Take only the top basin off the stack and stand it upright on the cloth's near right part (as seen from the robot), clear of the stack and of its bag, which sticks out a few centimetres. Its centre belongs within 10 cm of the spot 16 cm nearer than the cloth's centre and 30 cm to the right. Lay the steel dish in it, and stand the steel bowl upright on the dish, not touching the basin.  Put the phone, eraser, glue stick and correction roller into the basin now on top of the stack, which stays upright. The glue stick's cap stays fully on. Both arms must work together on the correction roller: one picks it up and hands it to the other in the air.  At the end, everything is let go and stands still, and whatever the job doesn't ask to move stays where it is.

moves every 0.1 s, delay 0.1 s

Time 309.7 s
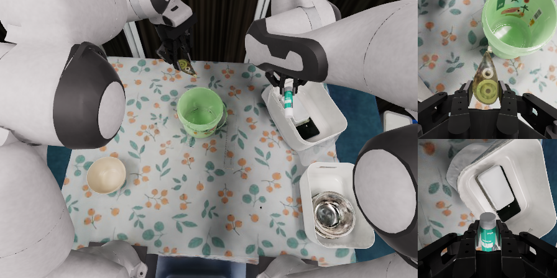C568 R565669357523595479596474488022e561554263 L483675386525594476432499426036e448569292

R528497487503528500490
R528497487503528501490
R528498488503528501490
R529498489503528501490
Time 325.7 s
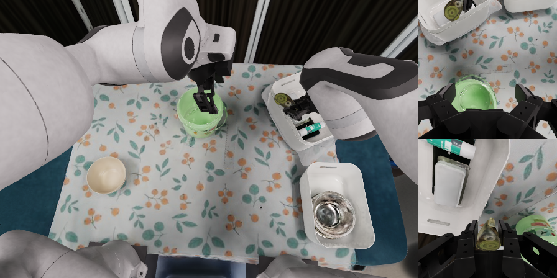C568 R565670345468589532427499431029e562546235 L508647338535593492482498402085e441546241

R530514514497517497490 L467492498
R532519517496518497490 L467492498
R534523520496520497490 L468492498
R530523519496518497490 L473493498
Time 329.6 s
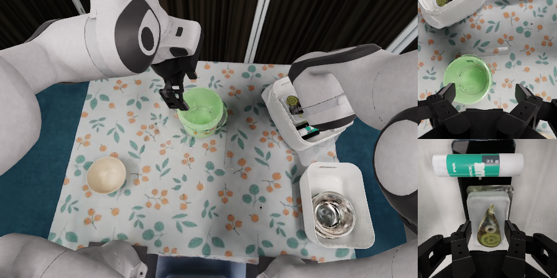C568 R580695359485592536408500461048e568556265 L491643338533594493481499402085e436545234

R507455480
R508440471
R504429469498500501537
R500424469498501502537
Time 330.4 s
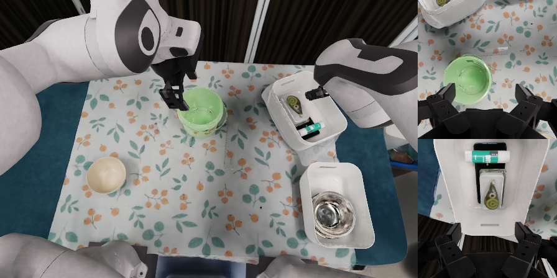C568 R584662355485591539409502460080e564546238 L491643338533594493481499402085e436545234

R500500485496501500500
R500506487496501500500
R500507489496501500500
R501505490496501500500
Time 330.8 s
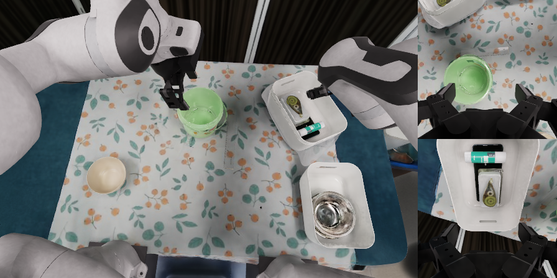C568 R583659353485591538409501460085e563546234 L491643338533594493481499402085e436545234

R501503492497501500500
R501501495
R501499497
R500499498
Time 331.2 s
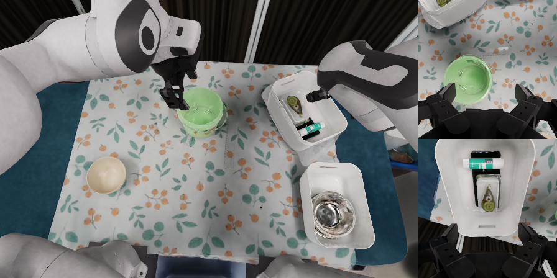C568 R583661351485592535408500460085e563546234 L491643338533594493481499402085e436545234

hold
hold
hold
hold
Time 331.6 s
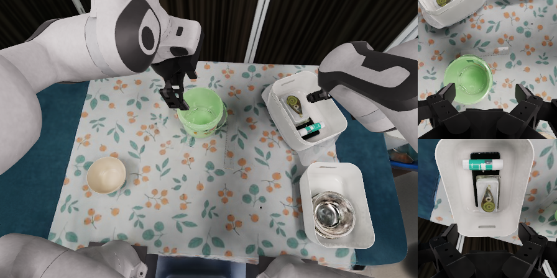C568 R584660351485592535408500461085e563546233 L491643338533594493481499402085e436545234

hold
hold
hold
hold
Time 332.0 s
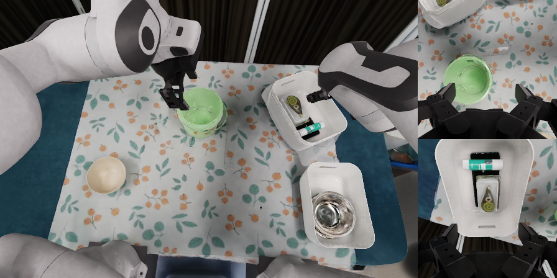C568 R584660351485592535408500461085e563546233 L491643338533594493481499402085e436545234

hold
hold
hold
hold
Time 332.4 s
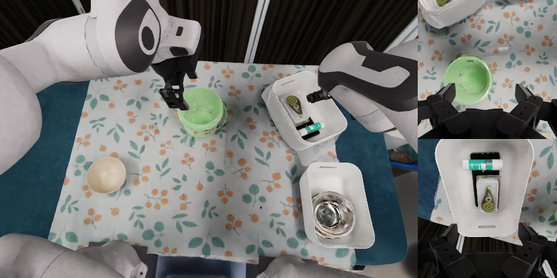C568 R584660351485592535408500461085e563546233 L491643338533594493481499402085e436545234

hold
hold
hold
hold
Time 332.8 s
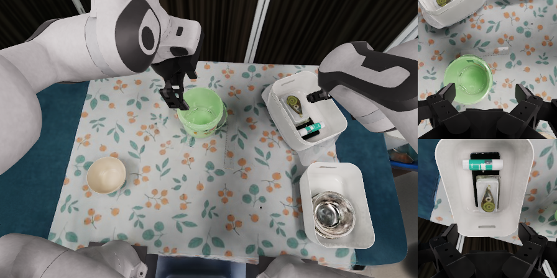C568 R584660351485592535408500461085e563546233 L491643338533594493481499402085e436545234

done
